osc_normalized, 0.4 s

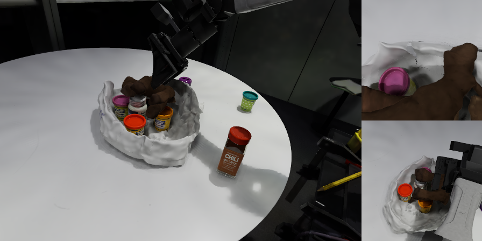R 551 77 100, 52 48 -71, 38 -87 -30, 74. Camera 213 468 348, 45 -69 -57, -78 -62 13

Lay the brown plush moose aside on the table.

[-0.001, 0.004, -0.004, 0.000, 0.000, 0.000, -1.00]
